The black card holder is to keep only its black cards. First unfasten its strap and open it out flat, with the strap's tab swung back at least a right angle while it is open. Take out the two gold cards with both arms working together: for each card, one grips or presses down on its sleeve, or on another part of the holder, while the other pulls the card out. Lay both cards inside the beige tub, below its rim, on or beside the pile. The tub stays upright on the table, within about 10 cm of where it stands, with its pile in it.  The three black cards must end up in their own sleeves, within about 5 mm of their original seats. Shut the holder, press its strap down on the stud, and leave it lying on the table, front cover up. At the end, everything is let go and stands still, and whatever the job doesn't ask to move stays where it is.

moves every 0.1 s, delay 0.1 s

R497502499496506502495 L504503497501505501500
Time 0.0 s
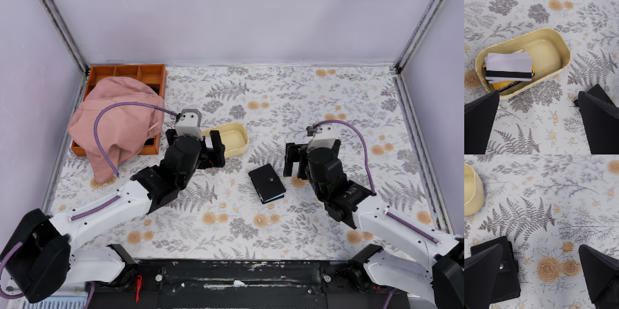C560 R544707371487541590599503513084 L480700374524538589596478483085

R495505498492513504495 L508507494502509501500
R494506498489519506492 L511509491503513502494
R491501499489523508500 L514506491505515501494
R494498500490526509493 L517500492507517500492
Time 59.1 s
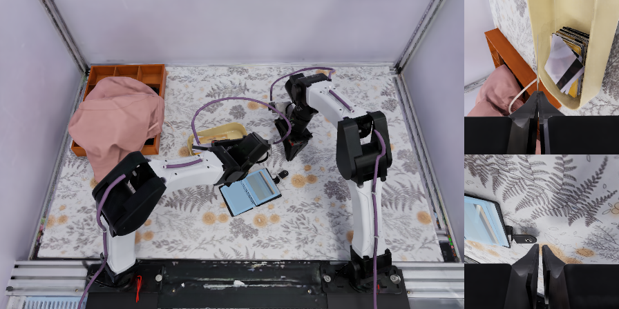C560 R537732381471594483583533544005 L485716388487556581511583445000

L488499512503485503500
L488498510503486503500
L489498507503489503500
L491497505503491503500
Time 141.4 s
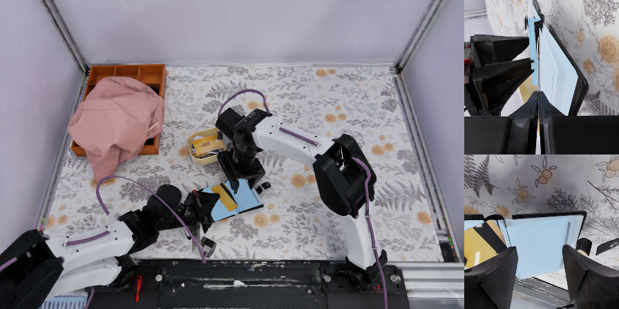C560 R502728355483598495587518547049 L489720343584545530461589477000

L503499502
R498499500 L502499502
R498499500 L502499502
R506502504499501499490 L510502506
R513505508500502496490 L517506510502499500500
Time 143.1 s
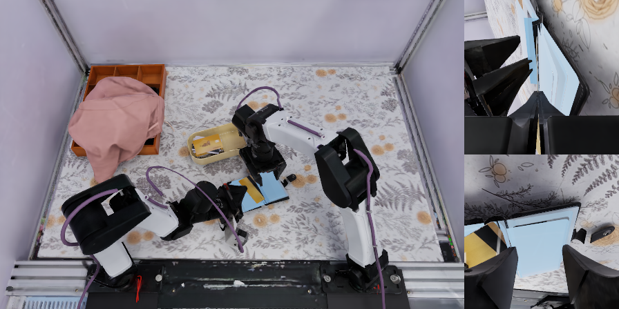C560 R522733364506600501589494545049 L508728352584543534462590480000

R492511499498502504514 L498507500501499504500
R492511499498502505513 L497507500501499504500
R492510499497502505512 L497507500501500504500
R486510501498502507500 L498506498501501503500
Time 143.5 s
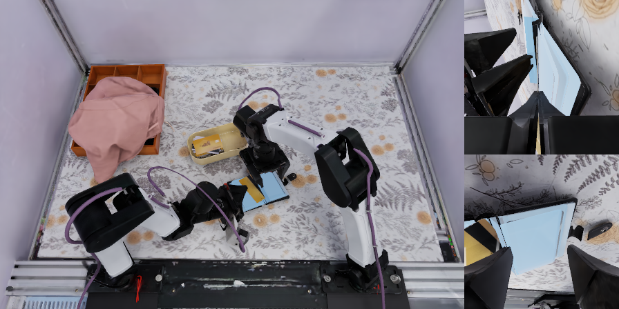C560 R524734363508600500589493545060 L508728353583543535462590480000

R486509501498502507500 L498506498501501503500
R486509501499502507500 L498506498501501503500
R487508501499502506500 L499505498
R488507501500501505500 L499504498
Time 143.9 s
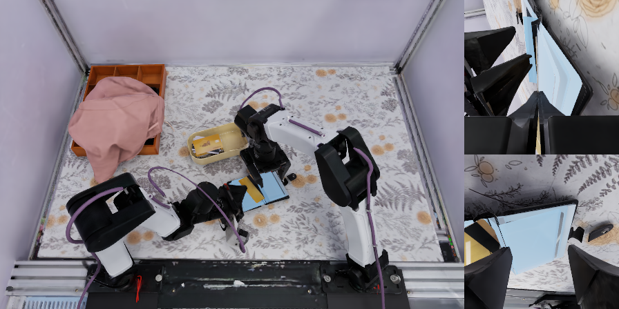C560 R524734363506600499590495544060 L507729353582544536461590480000

R490506502500501503500 L500503498
R491498502 L500501498
R491492502 L500500498
R491487502 L501500498
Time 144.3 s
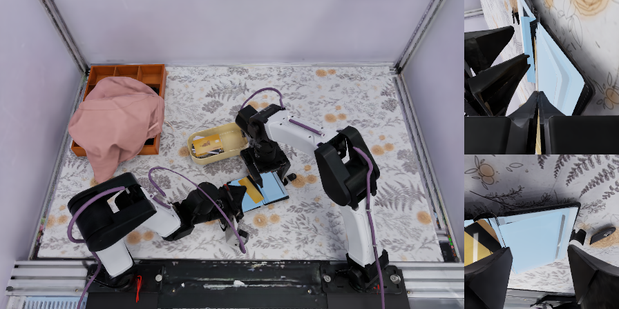C560 R524735363505600498590496544060 L507730353582545536460589480001

R491487502 L501500498
R490484503502501503500 L501500498
R490482503502501504500 L500500498
R490479503502501504500 L501500498
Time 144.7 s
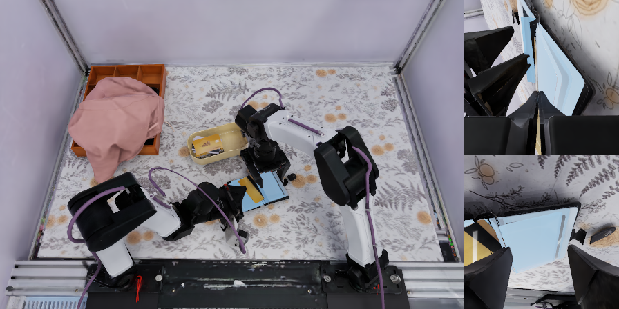C560 R523735363506600497590496544060 L507730353582545536459589481001

R490476504503501503500 L501500498
R491474505503501503500 L501500498
R492475505504501502500 L500500498
R493478504504500502500 L501500498
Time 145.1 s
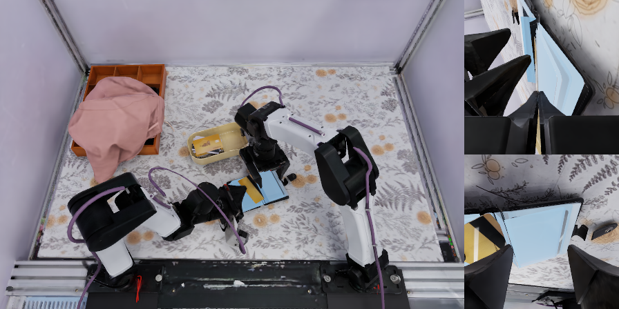C560 R523733363505600496590498544060 L507730353582545536459589481001

R494481504504500502500 L500500498
R493481505504500502500 L501500498
R493482505504500503500
R492482505504500503500
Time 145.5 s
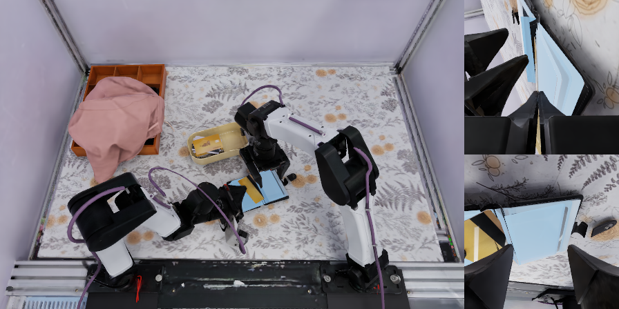C560 R523732363505600495590498544060 L507730353582545536459589481001

R493484505504500503500
R495487503503500502500
R497489501503501501500
R499491501
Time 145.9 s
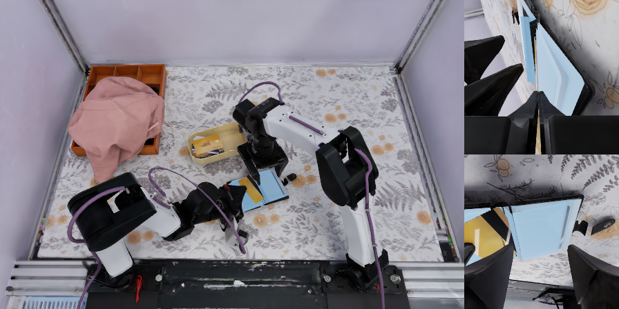C560 R521730364504600497590498544060 L507730353582545536459589481001

R500493501
R500494502
R500497502
hold
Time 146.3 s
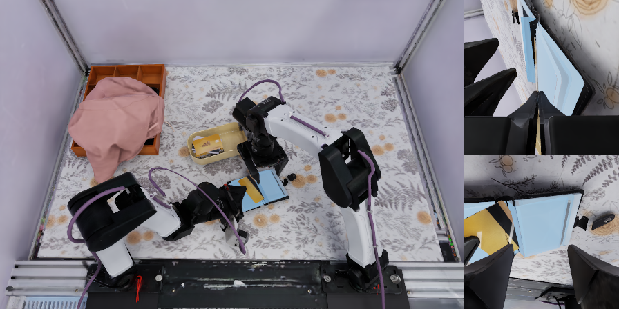C560 R521728364502600499590498543060 L507730353582545536459589481001

R501502501
R500502501
R500502501
R501502501
R500502501
R500502501
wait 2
R506503503500500500460
R511503505500500500460
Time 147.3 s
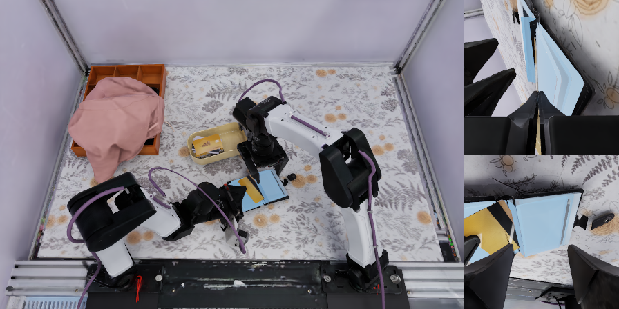C560 R521728364502600499590498543055 L507730353582545536459589481001

R516506507500499500460
R521509507499499500477
R524513506499499500482
R524514506499498500495
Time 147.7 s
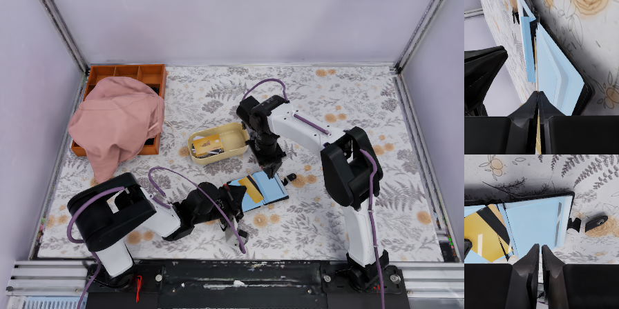C560 R524729365503600498591498542002 L507730353582545536459589481001

R517517504
R510520503501497501500
R505521501501497501500
R504521500
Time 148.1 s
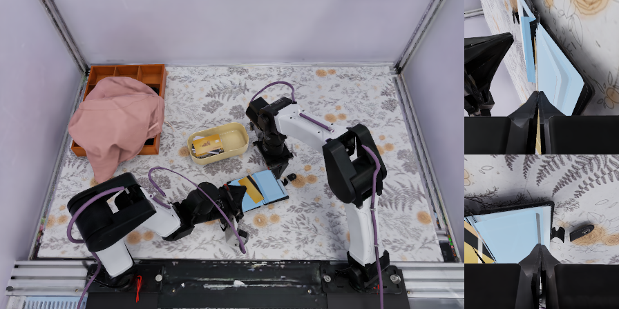C560 R528733367503600498591498541000 L507730353582545536459589481001

R503520500
R504521500
R504518498 L500498500501500498500
R505516498498497499500 L501495500502500496500
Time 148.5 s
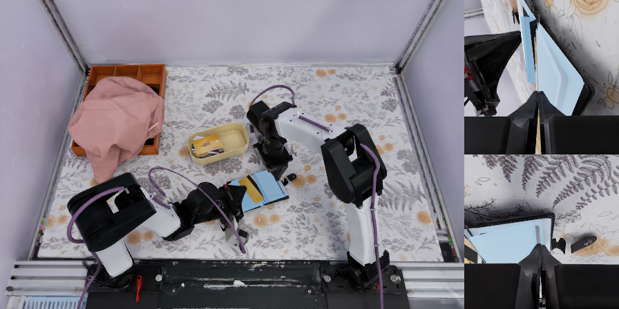C560 R528736367502600499591499541000 L507730353582545536460589481001

R505515498498497499500 L502493501503500494500
R505515498498498499500 L503490501504500492500
R505515498498498499500 L505488502504500490500
R506515498498498499500 L507486503505500489500
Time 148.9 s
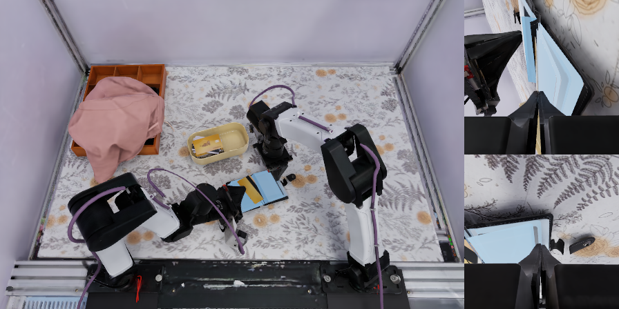C560 R528737368501600500591499541000 L506730353582543537461590481001

R505515497498498498500 L508483504506500488500
R505514497498498498500 L510479504507501487500
R504514496498498498500 L510478504507501488500
R505514497 L510478504506501489500
